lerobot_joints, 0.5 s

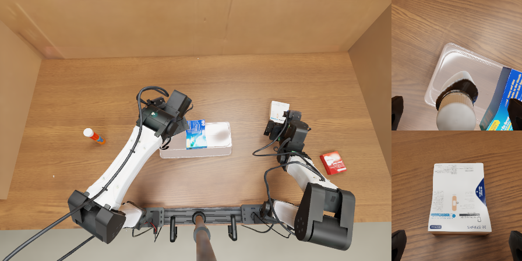R joints -14 82 27 14 0 0, 349 -339 82, 74 -19 -64, -25 -97 0, 94. L joints -30 90 84 -72 -15 -52, 302 125 202, 30 13 -94, 39 -92 -1, 95. Camera 52 27 912, 32 -1 -95, -3 -100 0
{"right_j1.pos": -13.6, "right_j2.pos": 82.5, "right_j3.pos": 27.0, "right_j4.pos": 14.0, "right_j5.pos": 0.3, "right_j6.pos": 0.4, "right_grip.pos": 99, "left_j1.pos": -30.3, "left_j2.pos": 90.3, "left_j3.pos": 83.6, "left_j4.pos": -71.9, "left_j5.pos": -15.4, "left_j6.pos": -52.2, "left_grip.pos": 100}

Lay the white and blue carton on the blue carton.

{"right_j1.pos": -14.1, "right_j2.pos": 88.1, "right_j3.pos": 30.4, "right_j4.pos": 17.9, "right_j5.pos": -0.4, "right_j6.pos": -0.4, "right_grip.pos": 100, "left_j1.pos": -30.8, "left_j2.pos": 90.8, "left_j3.pos": 91.7, "left_j4.pos": -77.9, "left_j5.pos": -15.3, "left_j6.pos": -52.5, "left_grip.pos": 100}
